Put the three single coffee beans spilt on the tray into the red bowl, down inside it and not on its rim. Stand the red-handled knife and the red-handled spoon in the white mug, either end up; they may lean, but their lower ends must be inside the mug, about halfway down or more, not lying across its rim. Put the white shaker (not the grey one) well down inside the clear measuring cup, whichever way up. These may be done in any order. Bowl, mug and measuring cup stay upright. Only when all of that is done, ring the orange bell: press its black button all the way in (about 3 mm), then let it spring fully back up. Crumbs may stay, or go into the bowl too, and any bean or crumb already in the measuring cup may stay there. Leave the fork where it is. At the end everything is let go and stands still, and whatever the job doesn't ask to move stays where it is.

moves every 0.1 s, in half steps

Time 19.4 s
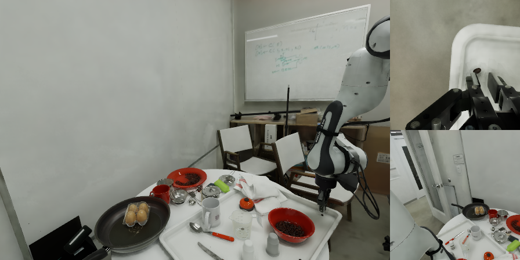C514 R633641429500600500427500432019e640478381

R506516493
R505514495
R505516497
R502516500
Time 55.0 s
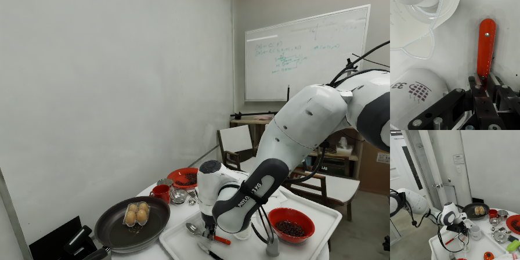C514 R509645405499597525454522414013e588513339

R464400433527534528490
R467382456526538530490
R481372502526540532490
R494370538526540532490
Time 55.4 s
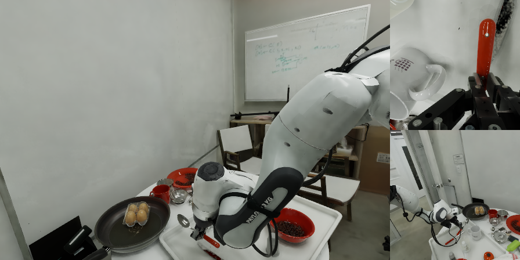C514 R500633398489591539439525425013e584506325

R510376566525540534490
R518384578527540535490
R525390581527540537490
R525394581527540537490
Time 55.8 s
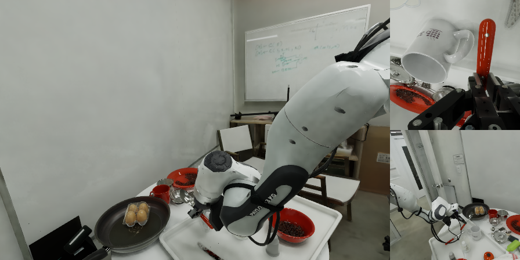C514 R499618410483583553424523440013e583502319

R527398582526540539490
R528402586528538539490
R530414586527536537490
R531426583525532534490
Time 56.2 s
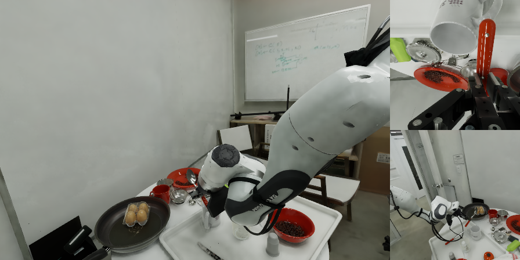C514 R503607422481573566412517456013e583504314

R527438571524528532490
R526458559521524527490
R525474546519520525490
R521484535516518522490
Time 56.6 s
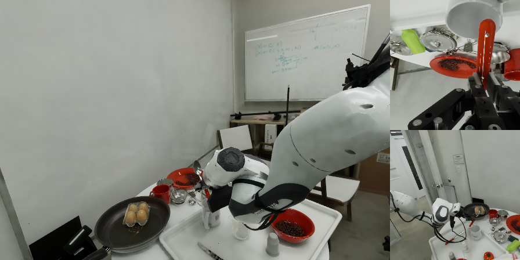C514 R507605431481565574407511466013e583511311

R516484530516514522490
R511480527514512519490
R505476526513510517490
R501474523511510517490
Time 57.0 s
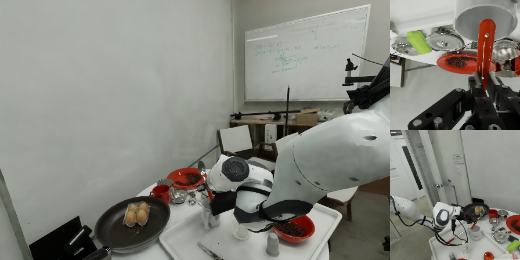C514 R510608434482561577405508471013e583517310

R496468518509508514490
R495466513507506514490
R494464509506504511490
R494464509504504511490
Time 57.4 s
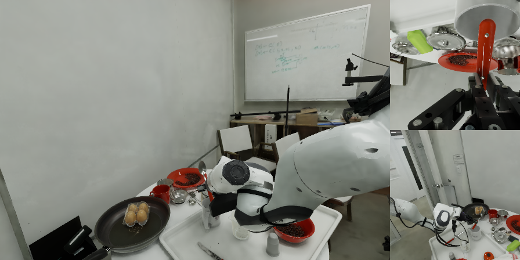C514 R510609435482559578404507472013e583520310

R494468507504504509490
R494474507504504509490
R497482505502504509490
R497486503503504507490
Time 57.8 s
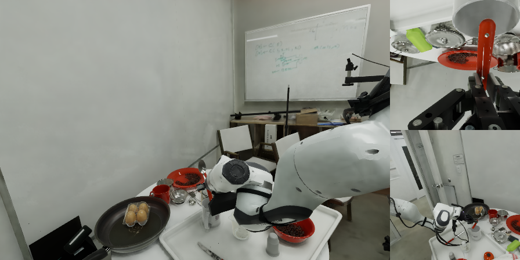C514 R509608435481558579404506473013e583520309

R499486504503504507490
R497482505503502505490
R499480506503502505490e498492498
R499480506503502505490
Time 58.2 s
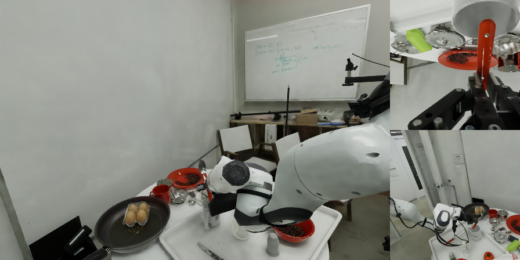C514 R509608435481558579404505474013e583521309

R499482504
R502488500
R502494498
R505498497
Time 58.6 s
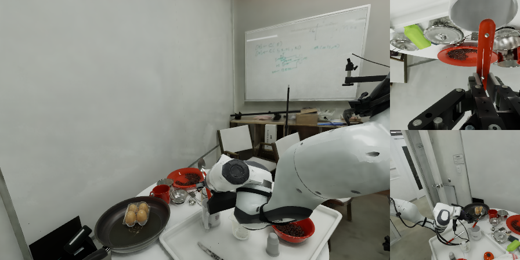C514 R508606436480557580404503474013e583521309

R507498497
R504498499
R502498498
hold
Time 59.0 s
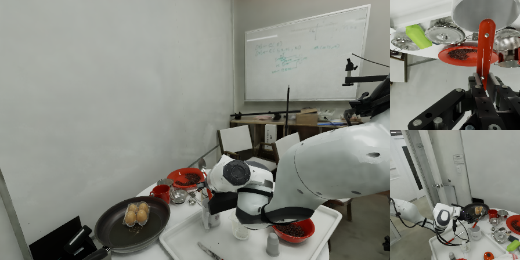C514 R509606436480556580404504474013e583521309

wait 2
R500508498
R503520497
R505536495
R508552493
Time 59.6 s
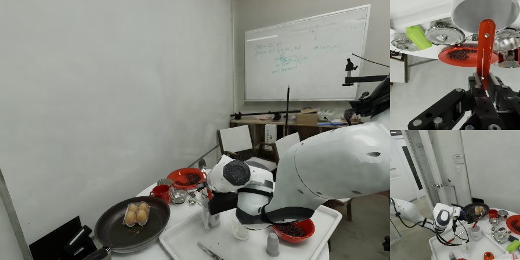C514 R509607435481557580403504474013e583521309

R508568493
R505576495
R501578496
R497576497
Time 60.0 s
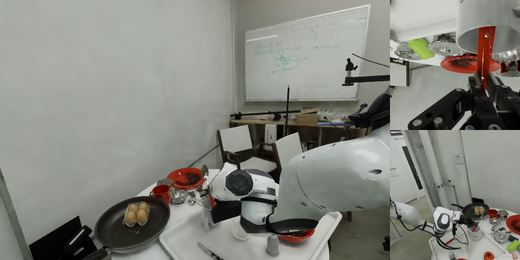C514 R512615434482557580403504475013e584525309

R494568499e512550519
R492560500e510544521
R493548505
R492538508
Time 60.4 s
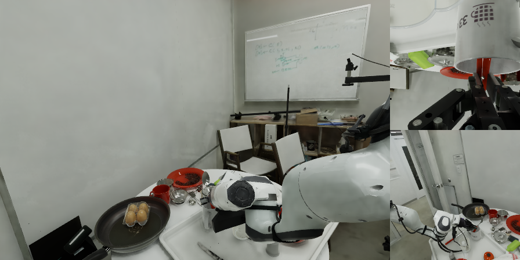C514 R512621432482557580403504475013e585529309

R492532510
R492528510
R491522512500498502514
R491520512500498502512
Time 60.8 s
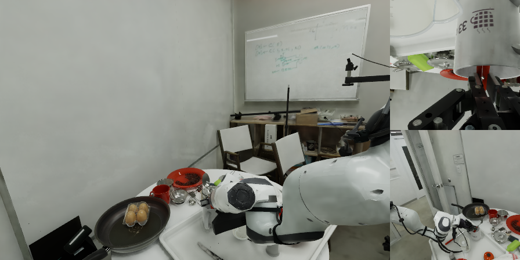C514 R512623432481557580403504475014e585531309

R491518512500498500512
R492518510500498500510
R494512507
R496502499
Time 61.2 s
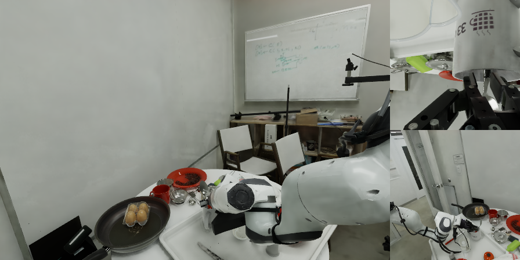C514 R512624433481557580403503474025e585531311

R500478482489496494500
R501458466478490489500
R507444440465486482506
R514434419454484478506
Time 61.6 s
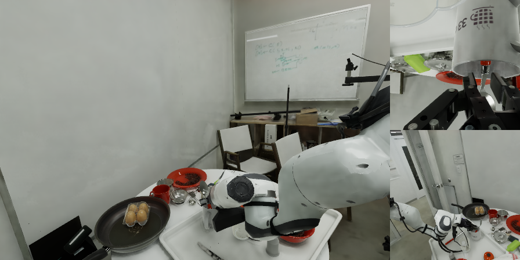C514 R511622432480561577405506471026e584526313

R515442393446482474505e505262561
R516454370443480471500e522270566
R523476358441478471500
R527492350441478469500
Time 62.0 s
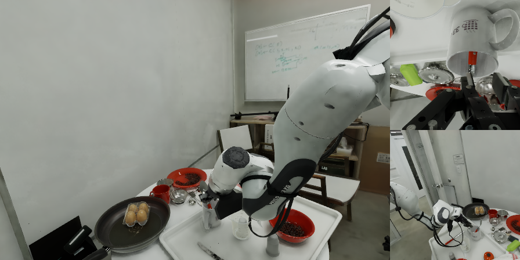C514 R512616421483580557408509461031e585497324

R529508349443476469500
R528518351444476467500
R529528357446474468500
R530534361446474468500
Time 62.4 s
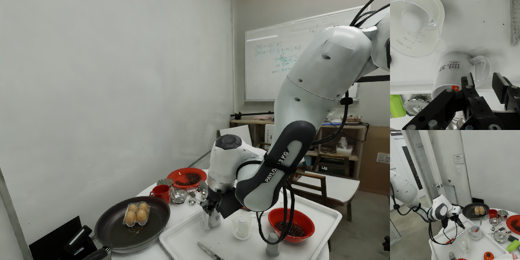C514 R514619404491594533414509450031e591485335

R529540369447474470500
R523546374447474470500
R519552383447474472500
R515556393450476475500
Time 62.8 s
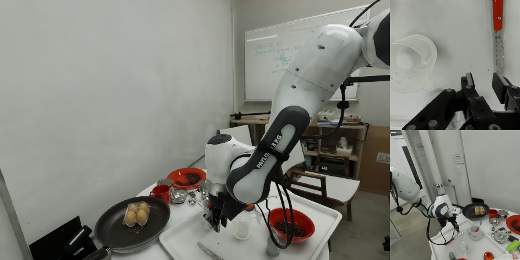C514 R518625392502599511421508440031e594485343

R507552410459480481500
R504556423465484484500
R503556431468486485500
R502552435470486485500
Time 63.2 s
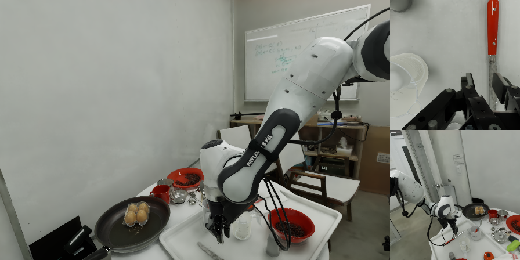C514 R520631386509600498425506434031e595490348

R499546440472488488500
R496538442475490491500
R496532444477490493500
R497528446477492493500
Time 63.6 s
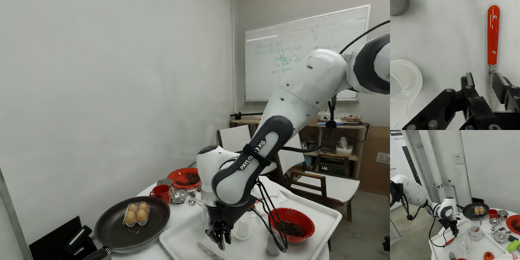C514 R520635385513599492427504432031e595496350

R497520448481492494500
R497514450482494496500
R495510450486494497500
R497508448486494497500
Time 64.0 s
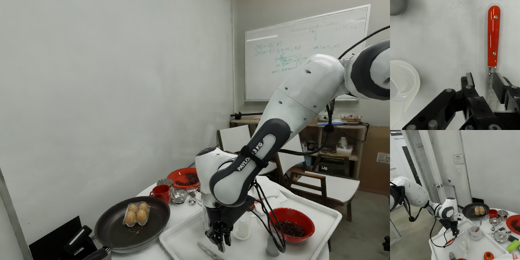C514 R520637385514598490428504431031e594499351

R499512449486494497500
R501518447486496497500
R499518457490496498500
R501514466492496498500
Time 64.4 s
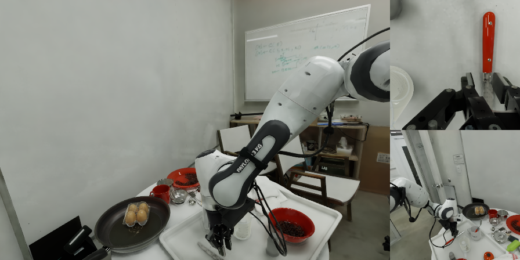C514 R520638382515598487428502431031e594500350

R499508469492496498500
R498504471492496498500
R498504471494498499500
R499504469492498498500
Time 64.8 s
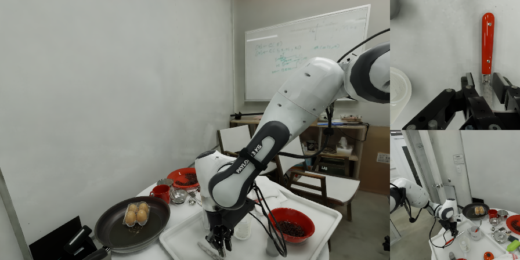C514 R520639381515598486428501430031e594500350

R500504473494498499500
R500502482
R500502492
hold
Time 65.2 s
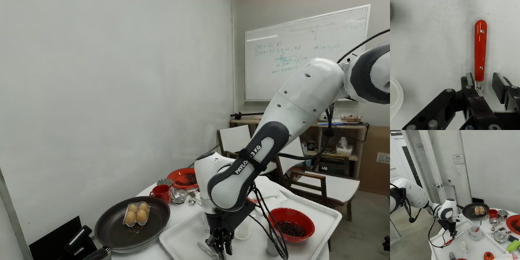C514 R520639378515598484429500430031e594500350

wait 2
R501500504
R501500504
R501500504
R502500502
hold
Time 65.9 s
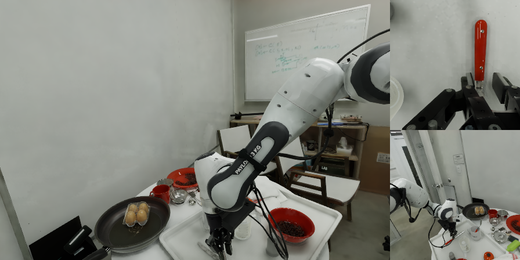C514 R520639378515598484429500430031e594501350

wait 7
R500510500
R500522498
R501530496
R501536496
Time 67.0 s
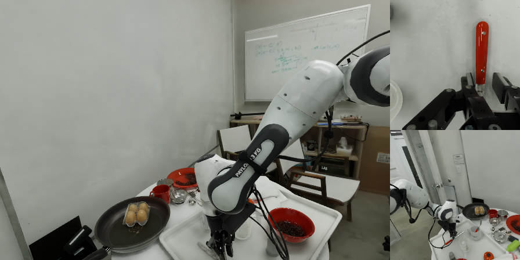C514 R521642377516597484429500430031e593502350

R498528498
R494518501
R491510504
R491504504
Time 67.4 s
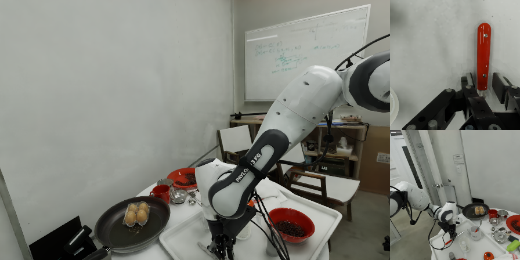C514 R521644377517597484429501429031e593504350

R493506505
R493510503
R496514501
R496516501
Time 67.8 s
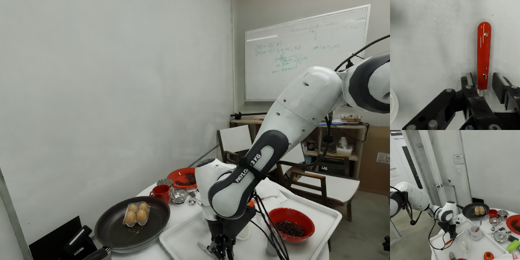C514 R521645377517597484429501429031e593505350

R496516501
R496514501
R493512503
R493510503
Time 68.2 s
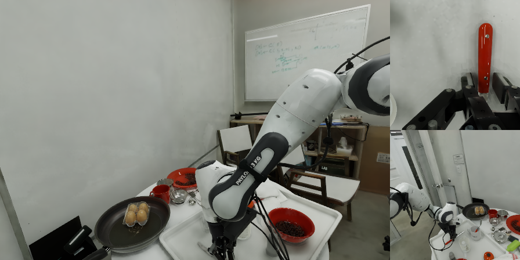C514 R522646377517597484429501429031e593506349

R491508502503500503469
R493506503503500503469
R493506503503500503472
R493506503502500502481
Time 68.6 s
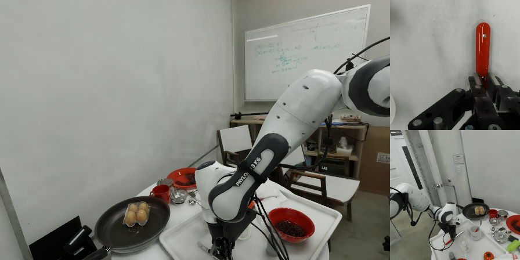C514 R521646377517597484429501429013e593506349

R491476512508500510487
R489446520517498518487
R491416539525496528487
R499386551530494531490
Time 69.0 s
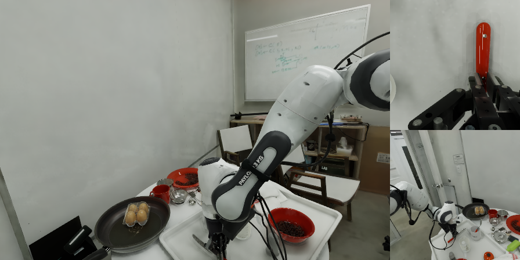C514 R516643382505600493429498429013e593501349

R506372565534492532490
R512368574536490532490
R514376577536490532490
R514386577535488534490
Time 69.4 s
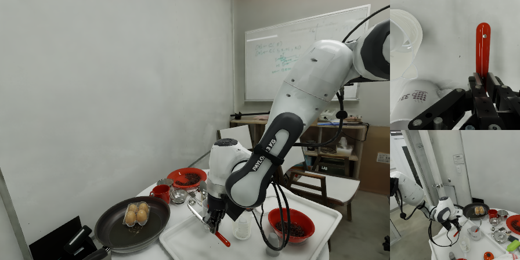C514 R511626397485598512431498428013e596488348

R510394578535488534490
R508400577535488534490
R503402579535488534490
R497404577535488534490
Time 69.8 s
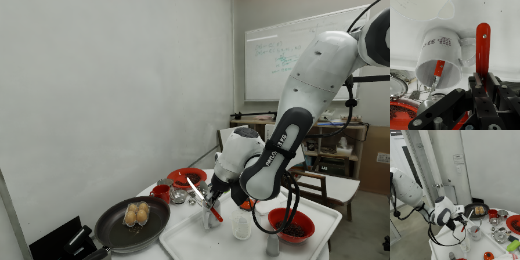C514 R509612413465589530433499425013e598483349

R495408579535486534490
R492412582535486534490
R496444567530488529490
R498478549522490521490
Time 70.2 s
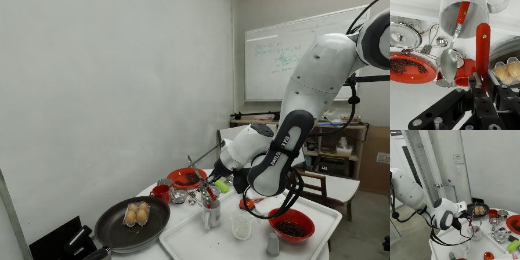C514 R508600426449574544436501423013e598483350

R499504531517490516490
R495514521514490513490
R492514519510492512490
R492512519508492510490
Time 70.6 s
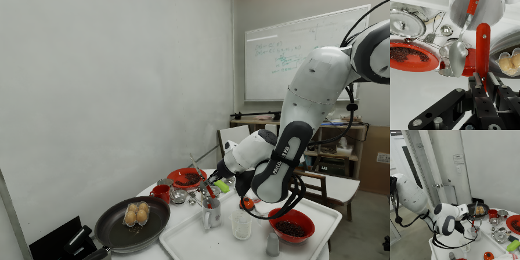C514 R508601430444568547437502422013e597489351

R494508519508494510490
R495506513505494505490
R497504505503494503490
hold
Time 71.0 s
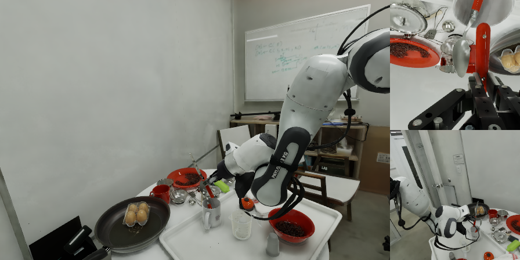C514 R507601432442565549438503422013e597492352

hold
R500508498
R500514498
R502516498
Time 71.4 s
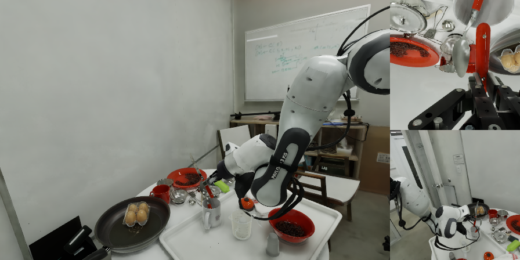C514 R507602432441565549438503421013e597493353

R500512498
R500508498
R498504498
hold
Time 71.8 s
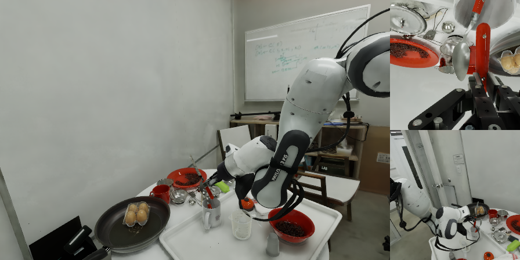C514 R507603432441565548439504421013e597494353

hold
hold
R499502496
R499502496
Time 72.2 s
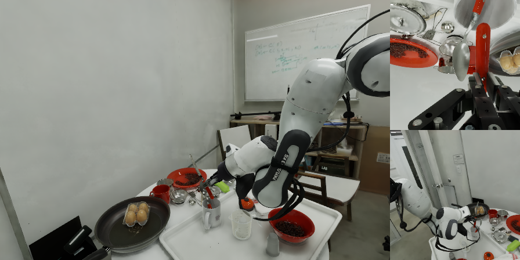C514 R507603432440565548440503420013e598494354

hold
hold
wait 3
R504512499
R508526500
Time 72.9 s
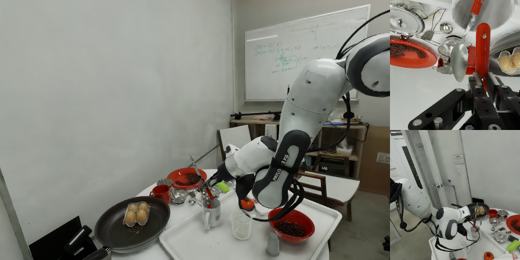C514 R507604432440565547440503420013e598494354

R513544499
R515556499
R513564499
R510564500
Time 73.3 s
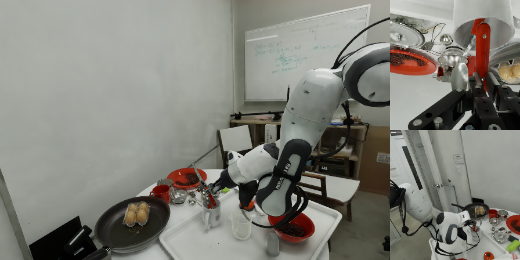C514 R510612430440565546440503420013e597499355

R507560504
R505554505
R502544509
R502536509
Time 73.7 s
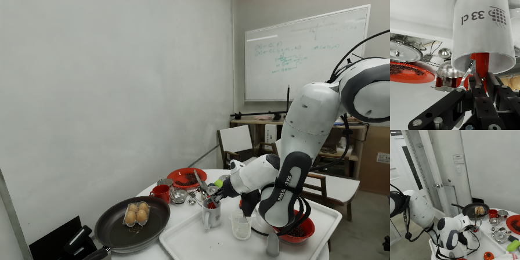C514 R511620429440566546441503419013e597506356

R500526510501504504490
R500520510501506504490e503528505
R500512510502506502490
R498508508
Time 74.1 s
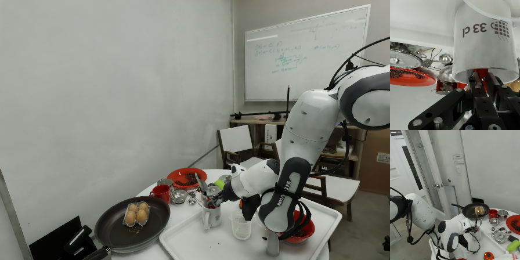C514 R512624430440565546441503420013e597510356

R498502508502504502514
R499500506502504502512
R499498506502504502512
R499498506502504502505
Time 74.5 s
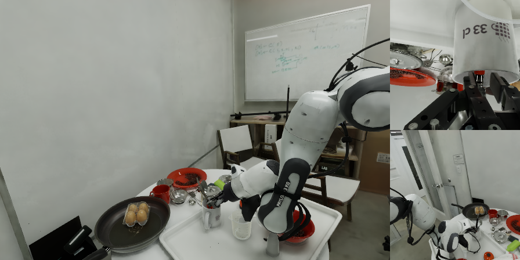C514 R512624430440565547441503420025e597511357

R502492502
R504486499
R513472497497500495500
R526458495492500490500
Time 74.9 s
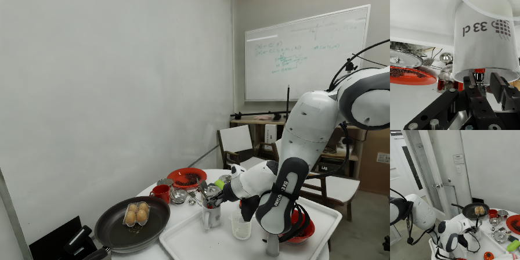C514 R511623431440564548440502420025e598509358

R551444509484500480475
R572438516476498470475
R591446526471498463478
R603454535468498460487
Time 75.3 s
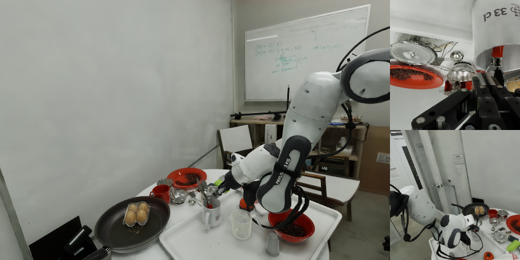C514 R517617437446573542440502420002e604499364

R597468525471498465500
R596482521473498465500
R592492518473496465500
R583500512474496468500
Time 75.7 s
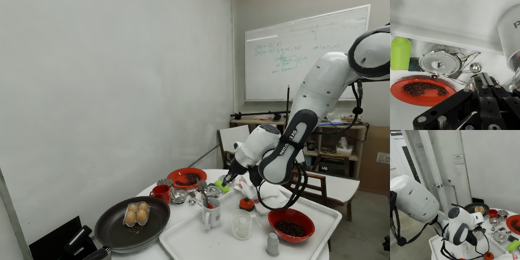C514 R529613445456584533440500420000e617489373

R576498510478496471500
R565496510481496473500
R556498506483496476500
R547500502486496479500
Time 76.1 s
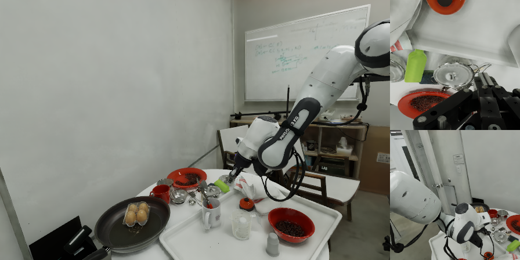C514 R537612449463589526441499419000e625486377

R541500499488498481500
R538502496490498481500
R534502493490498481500
R530502492491498484500
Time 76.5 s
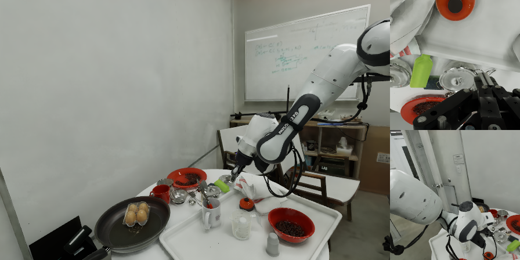C514 R540612452467592522441499419000e628486379

R525500489493498486500
R523502487494498489500
R520502484494500489500
R520504484494500489500
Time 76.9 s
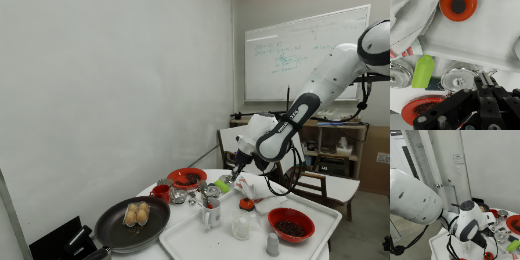C514 R541612452468592522441499419000e629486379

R523502487494500489500
R529500490494500489500
R526496493496500491500
R524496493497500493500
